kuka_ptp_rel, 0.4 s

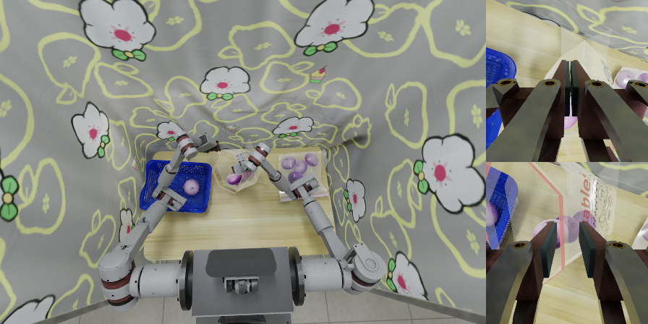R joints 159 -106 -119 -91 26 136 32, 436 -9 286, 32 10 -94, 33 -94 1, 22. L joints -133 -98 127 -110 -30 122 -77, 533 96 280, 24 -31 -92, 24 -90 37, 1. Camera 63 -7 1347, 35 -1 -94, -3 -100 0

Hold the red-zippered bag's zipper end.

R: PTP_REL {A1 1.11, A2 -0.41, A3 0.84, A4 0.36, A5 0.31, A6 0.69, A7 -0.29}
R: GRIP(27.0)
L: PTP_REL {A1 -0.01, A2 -0.05, A3 -0.04, A4 -0.21, A5 0.08, A6 -0.01, A7 0.08}
L: GRIP(0.0)
